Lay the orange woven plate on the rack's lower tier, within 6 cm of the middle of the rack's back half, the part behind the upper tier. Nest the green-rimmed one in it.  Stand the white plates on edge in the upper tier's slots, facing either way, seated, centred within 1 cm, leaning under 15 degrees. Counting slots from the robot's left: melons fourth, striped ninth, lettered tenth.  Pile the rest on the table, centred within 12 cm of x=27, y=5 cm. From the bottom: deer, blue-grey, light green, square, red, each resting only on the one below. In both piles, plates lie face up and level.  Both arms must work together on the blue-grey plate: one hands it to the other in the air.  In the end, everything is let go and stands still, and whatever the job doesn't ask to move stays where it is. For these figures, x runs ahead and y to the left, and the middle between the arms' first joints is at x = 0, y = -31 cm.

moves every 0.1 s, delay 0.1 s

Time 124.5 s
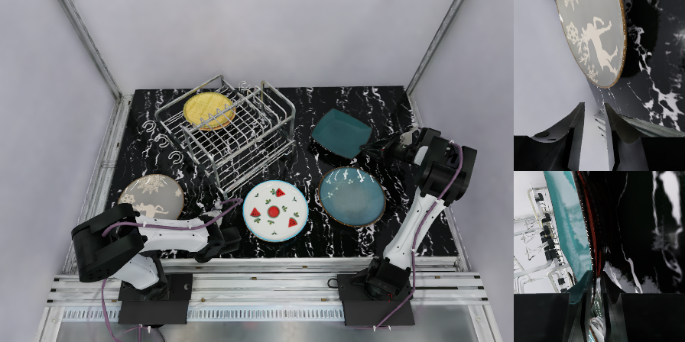C560 R594736409435539565530592474005 L433724330442553562538585464020

R505504502500502496515
R504502503500502496514
R502498502
R505493498
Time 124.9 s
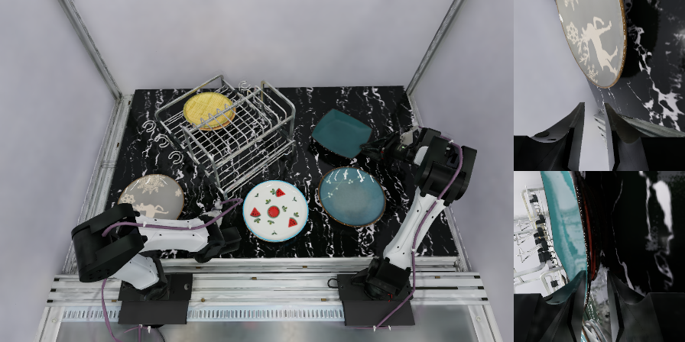C560 R595737409437541566534591476019 L433724330442553562538585464020

R509490493
R513487487
R515483482498502502500
R518473479497502503500
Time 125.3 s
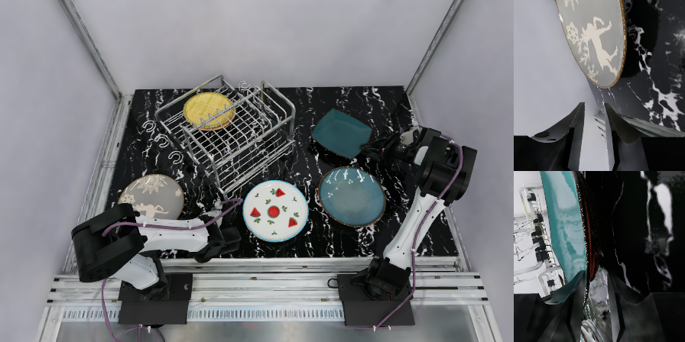C560 R596737409437541566536591479020 L433724330442553562538585464020

R518463479497502503500
R511453482496502503500
R502442488498501504500
R497449493499500504500
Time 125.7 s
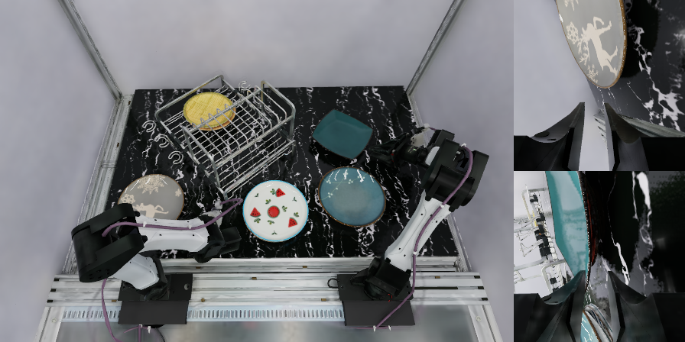C560 R602731404439543567536590476020 L433724330442553562538585464020

R496461495499500504500
R495476494498500505500
R495484493496500506500
R495484494497500505500
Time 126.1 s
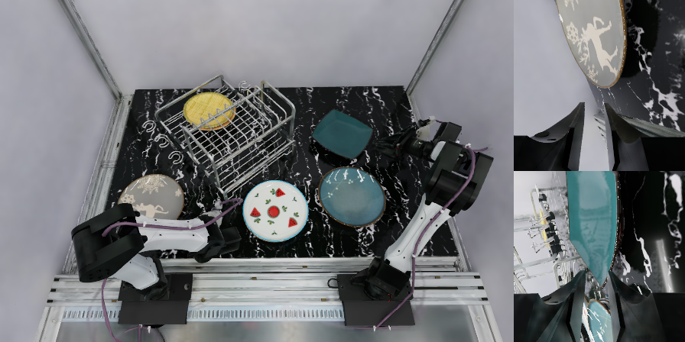C560 R602725405439542567537590477020 L433724330442553562538585464020

R495484494498500505500
R496483495498500504500
R496483496499500504500
R496483496499500504500
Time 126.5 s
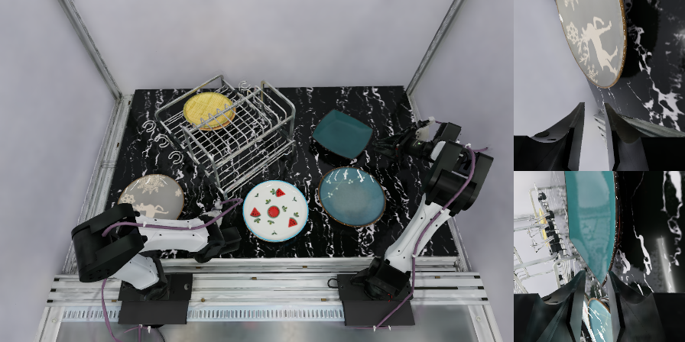C560 R602725404439543567537590476020 L433724330442553562538585464020

R497483496499500504500
R497483496499500504500
R497483496499500505500
R497482497499500505500
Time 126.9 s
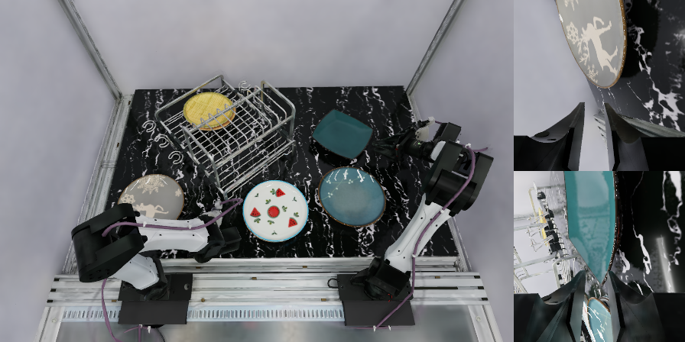C560 R602725404439543566537590476020 L433724330442553562538585464020

R497483497499501505500
R497483497499501505500
R496483496498501505500
R496483496498501505500
R496483496498501505500
R496483496498501505500
R497483496498501505500
R497484496499501505500
R497485497499500504500
R498489498499500503500
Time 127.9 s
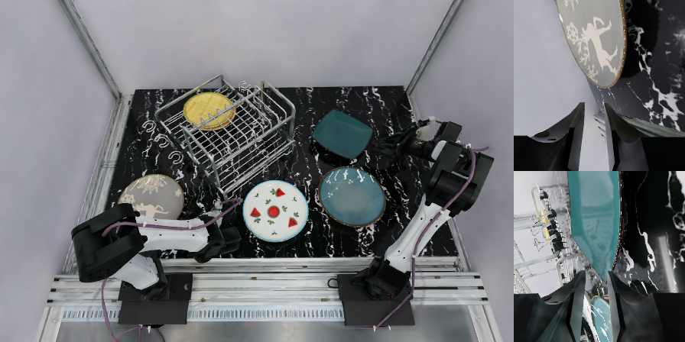C560 R601723404438542566536590476020 L433724330442553562538585463020

R498491498499500503500
R499491498
R499491499
R499491499
